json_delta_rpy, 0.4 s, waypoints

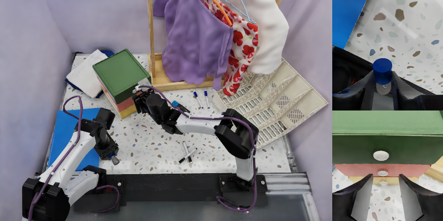R 349 138 167, 80 56 -23, 58 -82 2, 46. L 113 255 82, 8 7 -99, 61 -80 -1, 26. Camera -157 31 973, 48 -1 -88, -1 -100 1

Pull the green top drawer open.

{"right": {"position": {"x": -2.8, "y": 5.0, "z": 30.1}, "rotation": {"roll": 0.0, "pitch": 0.5, "yaw": -0.5}, "grip": 0.46}, "left": {"position": {"x": 0.0, "y": 0.1, "z": 0.0}, "rotation": {"roll": 0.0, "pitch": -0.1, "yaw": 0.0}, "grip": 0.00}}
